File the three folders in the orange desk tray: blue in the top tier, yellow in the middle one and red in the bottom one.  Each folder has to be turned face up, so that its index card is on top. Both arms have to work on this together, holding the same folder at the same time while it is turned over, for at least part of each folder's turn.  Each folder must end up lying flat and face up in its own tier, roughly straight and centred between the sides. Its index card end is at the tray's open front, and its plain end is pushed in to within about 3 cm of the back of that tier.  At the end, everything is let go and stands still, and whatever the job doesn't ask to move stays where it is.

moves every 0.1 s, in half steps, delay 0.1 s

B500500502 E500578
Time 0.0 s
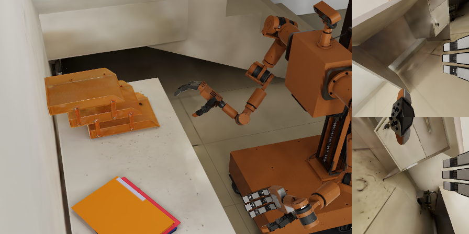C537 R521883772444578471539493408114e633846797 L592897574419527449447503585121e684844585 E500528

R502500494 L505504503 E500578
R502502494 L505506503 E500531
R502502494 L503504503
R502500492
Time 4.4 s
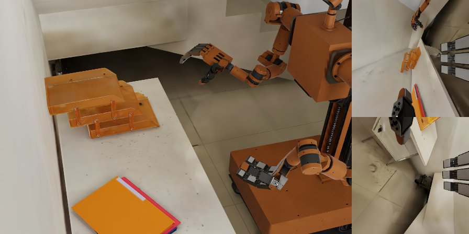C537 R529820764470595501519507402114e647824794 L566797566418457537518543589115e664796544 E500542

R464468480530468498500 L442408509456540542500e466434466
R466476478532468498500 L429426510454538541500
R469484477532468498500 L419444507452536539500
R471492476532468496500 L409464506448532538500
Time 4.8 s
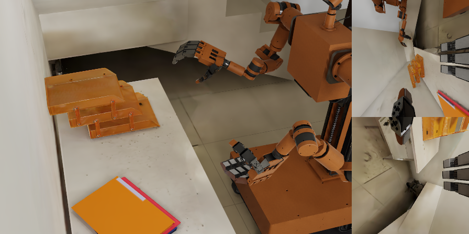C537 R522814760470594516542528414114e643823806 L553780568450456575523576560115e657783538 E500542

R474496474532468496500 L401480506446530537500
R478502473530468496500 L398502508442530530500
R480508474528468495500 L397516507439526527500
R483512471528466495500 L399528512436526522500
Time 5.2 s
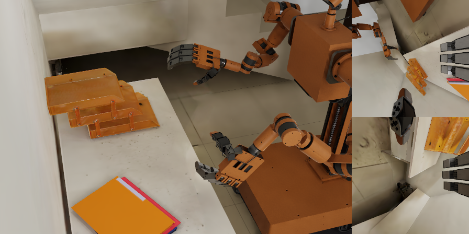C537 R517814754468589531561545435114e638820817 L532778570479485597511598518115e647777541 E500542

R487514472528466497500 L403538515435526518500
R491518471526464497500 L410546519434526513500
R493518471526464497500 L416552521431524510500
R496514470523462498500 L425554525432524506500
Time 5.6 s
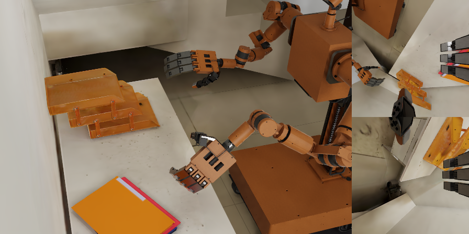C537 R514817746459582540577555468114e629813831 L510790573499539592497592461115e634773553 E500542

R500510471521462499500 L432552529433526502500
R499498479517462507500 L440556531432526498500e452492578
R500488485511462513500 L445556533431524496500e454494587
R501484498508470517500 L459554528439520494500
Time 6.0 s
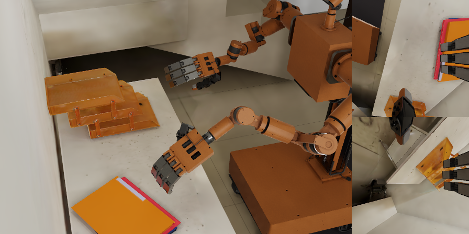C537 R513817741445575537580560495114e624808838 L499801578514575564488566425115e625770565 E500542

R505486504502474515500e529518471 L471546521448518492500
R502484507497482512500 L482532514465512492500
R502486509495492509500 L490520508476506496500e488504544
R501494504497496505500 L495508505488502499500e495510528
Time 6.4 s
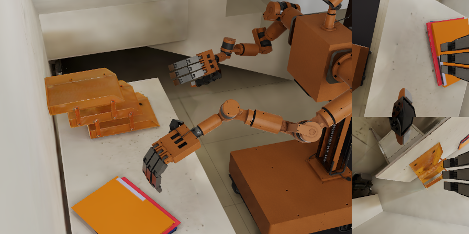C537 R514813743431567529571570508114e632814830 L492810583524592531481536409115e619768577 E500542

L499504502
hold
hold
hold
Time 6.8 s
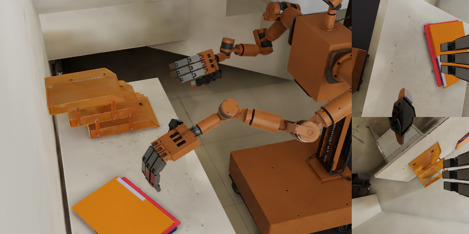C537 R514813743431567527571570509114e633814829 L492811583525592530481535408115e618769580 E500542

B505499500
B509499501
B514498501
B517497502
B519496502
B519496502
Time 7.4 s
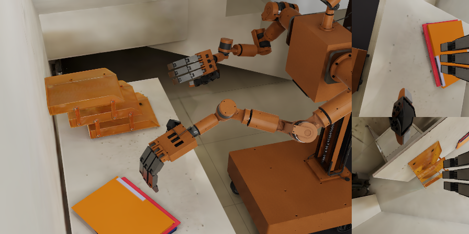C537 R511813742431567527571570509114e630814829 L490811582525592530481535408115e616769579 E500542

B520496502
B520496502
B519496502
B519496502
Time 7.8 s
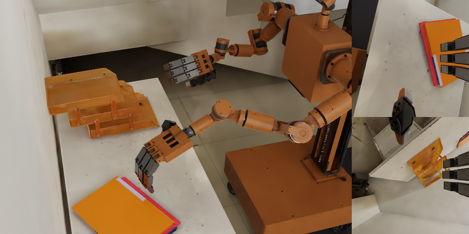C537 R506813741431567527571570509114e624814828 L485811581524592530481535408115e611769579 E500542

B519497502
B519497502
B519497502
B519496502
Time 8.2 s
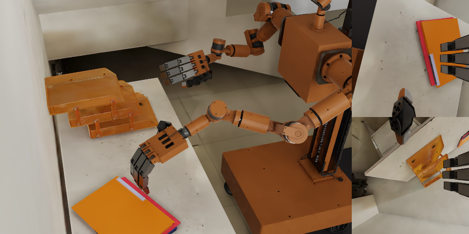C537 R501813740431567527571570509114e619814827 L480811580524592530482535408115e607769578 E500542

B519496502
B519496502
B520496502
B520496502
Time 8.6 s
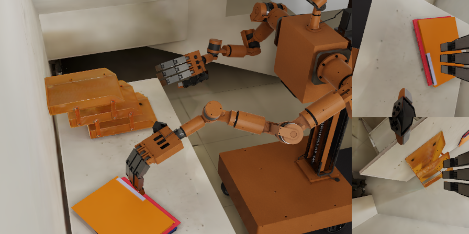C537 R495813739431567526571570509114e613814827 L475811579524592530482535408115e602769577 E500542

B520496502
B519496502
B519496502
B519496502
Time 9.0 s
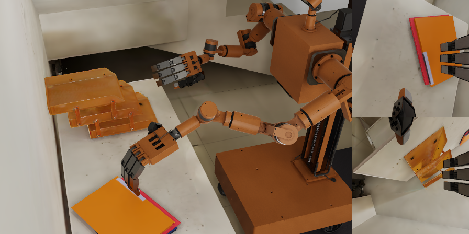C537 R490813738431567526571570510114e608814826 L471811578524592530482535408115e598769577 E500542

B519496502
B519496502
B519497502
B519497502
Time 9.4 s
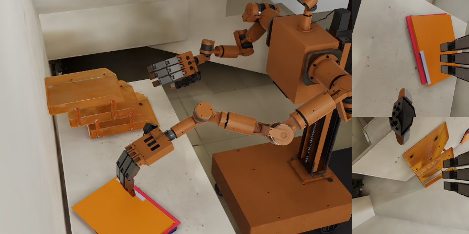C537 R485813737431567526571570510114e603814825 L467811577524592531482535408115e593769576 E500542

B519497502
B519496502
B520496502
B520496502
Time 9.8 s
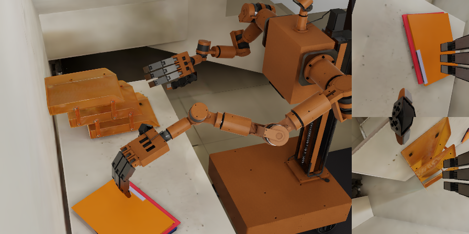C537 R480813736430567526571570510114e598814824 L462811575524592531483535408115e589769575 E500542

B520496502
B519496502
B519496502
B519496502
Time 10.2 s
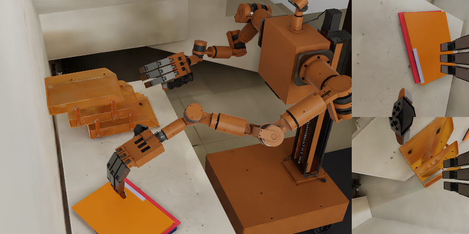C537 R475813735430567526571570510114e592814824 L458811574524592531483535408115e584769574 E500542

B519496502
B514497502
B510498501
B505499501
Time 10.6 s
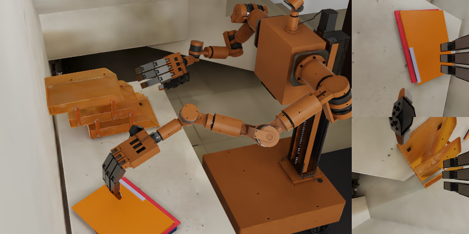C537 R471813734430567525571570510114e588814823 L454811573524592531483535408115e580769574 E500542

hold
hold
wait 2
L499514502
L499528504
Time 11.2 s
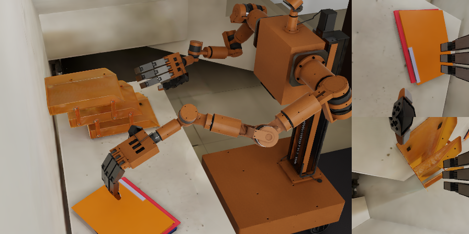C537 R470813734430567525571570510114e587814823 L453811573524592531484535408115e579769574 E500542

L500552506
L499570510
L502564507
L503548505e503522524
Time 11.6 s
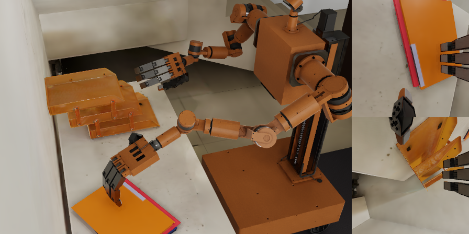C537 R470813734430567525571570510114e587814823 L453823574523592532484536408115e580772577 E500542

L512528508e511530514
L523516513501498498500
L552510528502490499500
L575504541500486500500
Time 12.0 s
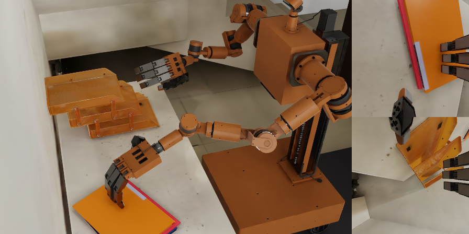C537 R470813734430567525571570511114e587814823 L456827577523592532485535408115e583779579 E500542

L591508552500484500500
L600510551501482498500
L601512553501482498500
L601514553501482498500
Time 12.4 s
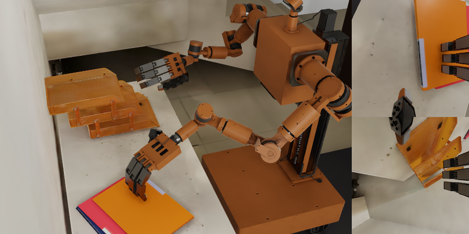C537 R470813734430567525571570511114e587814823 L475827588518592534496535407115e591791579 E500542

L603516554501482498500
L603516554501482498500
L601514551501482498500
L601514551500482500500
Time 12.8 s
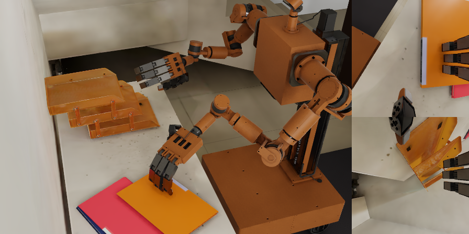C537 R470813734430567525571570511114e587814823 L499830600513592537511535407115e600801586 E500542

L601514553500482500500
L601514551501482498500
L598510550501482498500
L594506547501484498500e515508534
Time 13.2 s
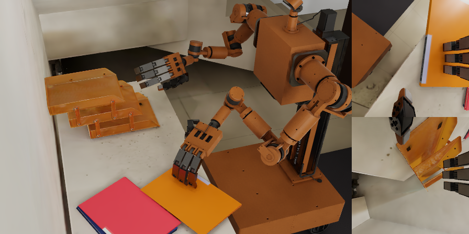C537 R470813734430567525571570511114e587814823 L518832610508592537522535409115e605806593 E500542

L569502535501488498500e504502520
L546502522501492498500
L522500511
L505502504
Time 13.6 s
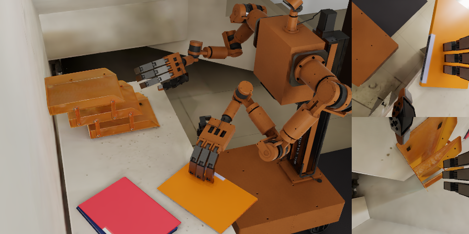C537 R470813734430567525571570511114e587814823 L530832616506592538529535411115e608807598 E500542

hold
hold
L502490501
L502478501
L496460484500494506500
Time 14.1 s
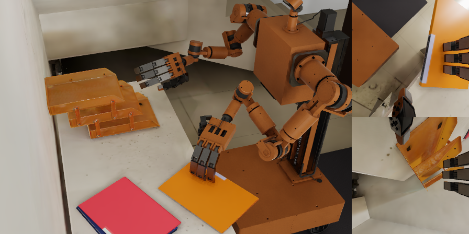C537 R470813734430567525571570511114e587814823 L531832616507592538530535411115e607807598 E500542

L490444470500490513500
L488446436497480524500
L488454407496472534500e496498451
L500470383491468537500e514508439
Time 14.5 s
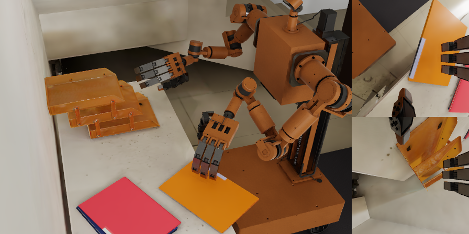C537 R470813734430567525571570511114e587814823 L529821607490592538534539415115e606806594 E500542

L509480371488466538500
L525494370486470533500
L533500368484472533500
L544508369484474533500
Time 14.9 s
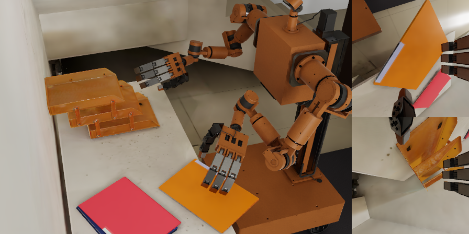C537 R470813734430567525571570511114e587814823 L532817580456587524542543420115e612809581 E500542

L551514373484476533500e582526449
L558518377486478533500e589526460
L563524381486480533500
L571534390488480538500
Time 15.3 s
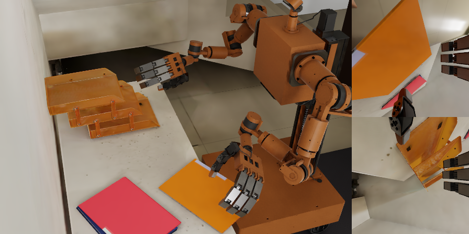C537 R470813734430567525571570511114e587814823 L543820553431572505543547423115e628813570 E500542

L575538395494480542500
L577546419503480547500e574520512
L576552441509480553500e568524537
L563556484524480551500
